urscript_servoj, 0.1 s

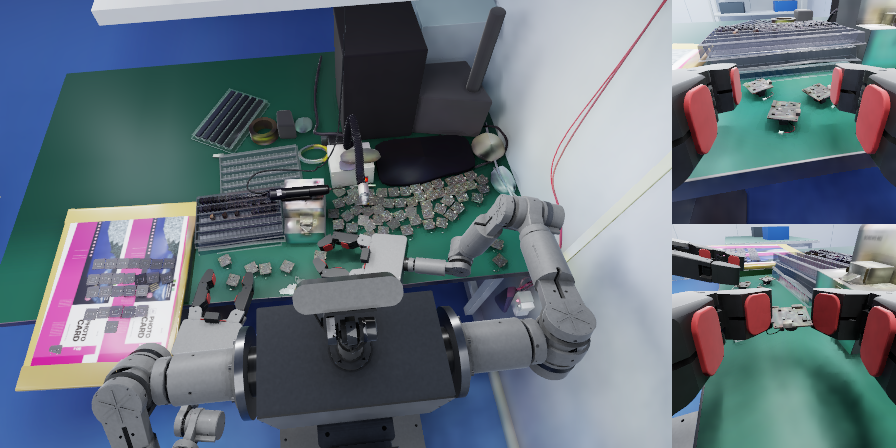R joints -20 79 102 72 -84 -69 -2, 424 56 72, 32 92 -23, 94 -33 -1, 17. L joints 140 96 -79 -104 12 -19 4, 385 345 59, 95 -17 -25, -19 -98 -6, 106. Camera -160 24 1284, 50 -3 -87, -10 -99 -2
servoj([-0.3490, 1.3834, 1.7806, 1.2510, -1.4748, -1.2047, -0.0348]) # right
rq_move(213) # right
servoj([2.4371, 1.6821, -1.3772, -1.8232, 0.2113, -0.3353, 0.0622]) # left
rq_move(0) # left

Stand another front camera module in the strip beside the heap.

servoj([-0.3335, 1.3798, 1.7821, 1.2752, -1.4671, -1.1999, -0.0462]) # right
rq_move(235) # right
